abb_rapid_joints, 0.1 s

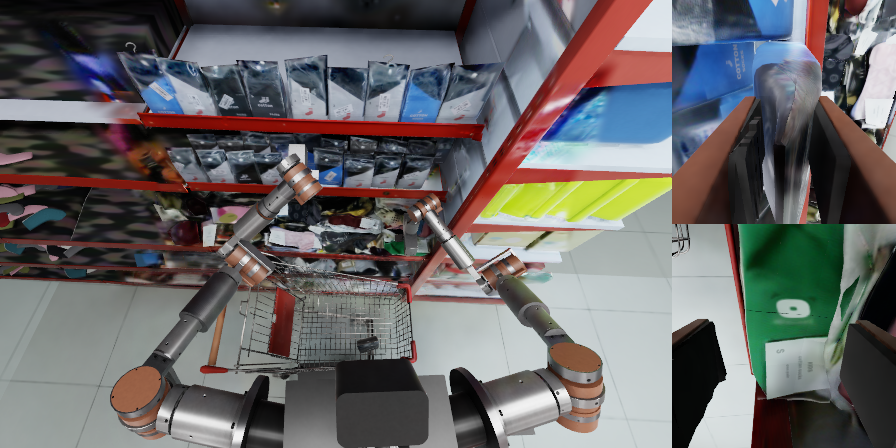R joints -45 75 61 -70 23 105 -54, 546 -264 394, 8 -15 -99, 99 -8 9, 50. L joints -158 -99 128 -80 -13 117 40, 619 140 772, 53 -2 -85, -84 6 -53, 18. Camera 25 55 1538, 48 -2 -88, -4 -100 0
T_ROB_R: MoveAbsJ [-45.0,75.3,61.3,-70.1,22.6,105.3,-53.6], vmax, fine, tool0;
T_ROB_R: g_MoveTo 50.4;
T_ROB_L: MoveAbsJ [-158.3,-99.3,128.0,-80.4,-13.2,116.9,40.3], vmax, fine, tool0;
T_ROB_L: g_MoveTo 18.1;

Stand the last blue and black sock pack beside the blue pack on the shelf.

T_ROB_R: g_MoveTo 50.1;
T_ROB_L: MoveAbsJ [-158.2,-99.3,128.0,-80.3,-13.4,116.8,40.5], vmax, fine, tool0;
T_ROB_L: g_MoveTo 14.2;
